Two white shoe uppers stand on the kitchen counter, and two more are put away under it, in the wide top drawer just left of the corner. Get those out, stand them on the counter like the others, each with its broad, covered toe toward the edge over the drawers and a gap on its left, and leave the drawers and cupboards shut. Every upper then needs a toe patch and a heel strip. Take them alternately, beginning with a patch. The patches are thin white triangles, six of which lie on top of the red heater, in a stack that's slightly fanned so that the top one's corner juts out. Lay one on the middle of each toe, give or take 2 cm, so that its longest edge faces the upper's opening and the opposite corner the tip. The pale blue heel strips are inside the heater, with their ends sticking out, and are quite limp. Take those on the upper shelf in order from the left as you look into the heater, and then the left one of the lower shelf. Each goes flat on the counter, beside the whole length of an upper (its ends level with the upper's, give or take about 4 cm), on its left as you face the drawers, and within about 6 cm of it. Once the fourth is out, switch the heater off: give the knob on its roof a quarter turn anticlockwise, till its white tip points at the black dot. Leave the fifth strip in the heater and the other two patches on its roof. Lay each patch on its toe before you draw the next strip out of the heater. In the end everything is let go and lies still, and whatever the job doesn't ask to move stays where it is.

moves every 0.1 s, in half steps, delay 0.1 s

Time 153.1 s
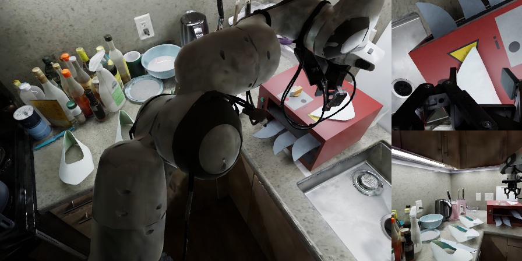C552 R579661386500600499491501600058e486589311

R503562497502492501500
R505562497503492499500
R505558497503494499500
R505540497505494497500
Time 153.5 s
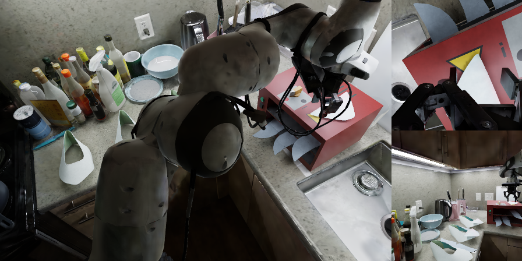C552 R578669386499600498490502599058e486590313

R504522499505496497500
R505510497505496497500
R503502499505496497500
R503502499505496497460
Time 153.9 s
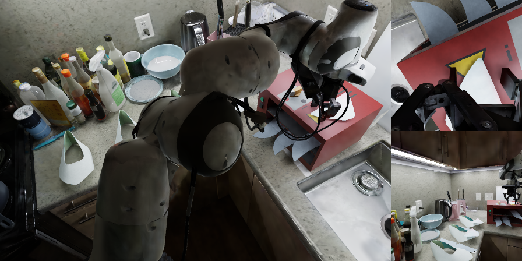C552 R579672386499600498490502599058e486591313

R503502499504496499460
R499502496503496499460
R497498497502496501460
R496500494500498500460
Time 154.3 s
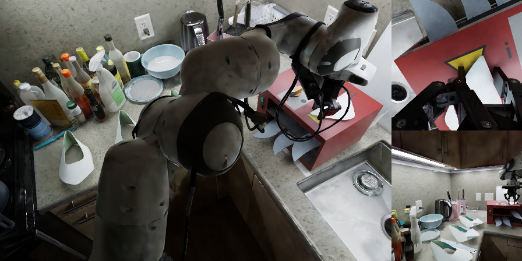C552 R580673386500600499489501599039e486591313

R493500496500500500460
R494500498500500500460
R494500498
R496500499
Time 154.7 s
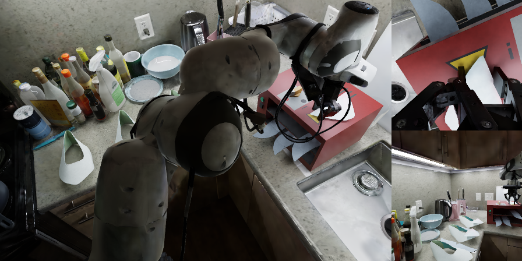C552 R579673386500600500488500599039e486590313

hold
hold
R500466500
R500432500
R475414498
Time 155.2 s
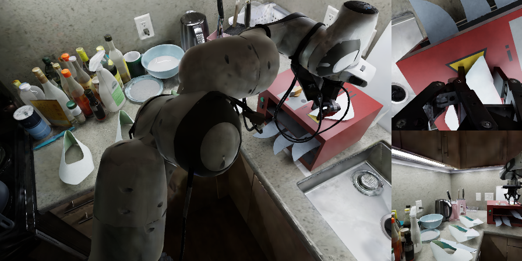C552 R579672386500600501488499599039e485589312

R449406496
R422430494
R404462490495506503490
R397488486495508503490
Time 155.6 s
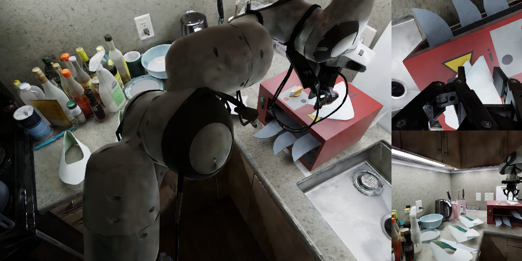C552 R574661388501600502486498599039e482584309

R398502484496508501490
R404504484496508499490
R406502484498508499490
R408498485501508498490
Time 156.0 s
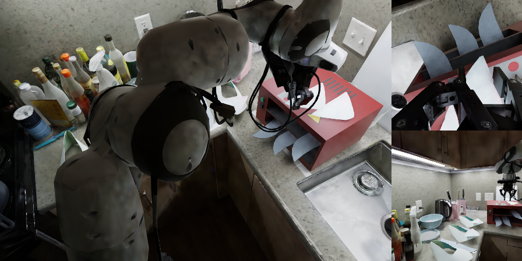C552 R556661388499600500487500599039e472577305

R411496484501508498490
R411496484501508498490
R410496485501508498490
R412498486501508498490
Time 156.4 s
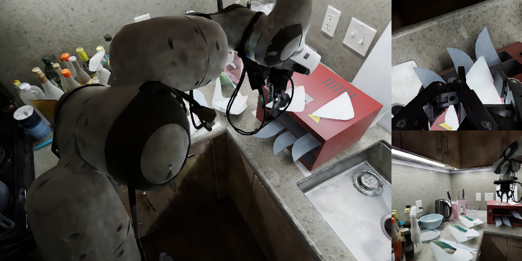C552 R541662388499600499488501599039e466571298

R414498487501508498490
R416500487501508498490
R418502488503508499490
R419504490503510499490
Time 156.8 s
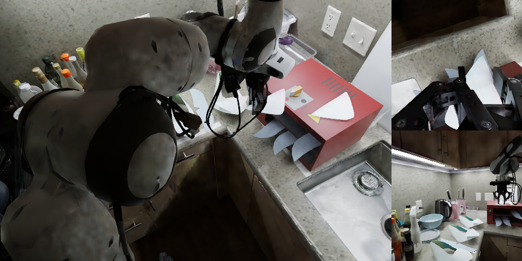C552 R526664387499600499488501599039e462566292

R419506490503510499490
R418508492501510498490
R418510494501508498490
R418510494503508499490
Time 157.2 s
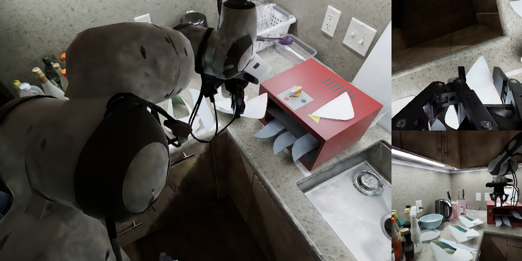C552 R512666387499600499490501599039e460563286

R420512495503508499490
R420510495503510499490
R422510495501510498490
R421510497501510496490
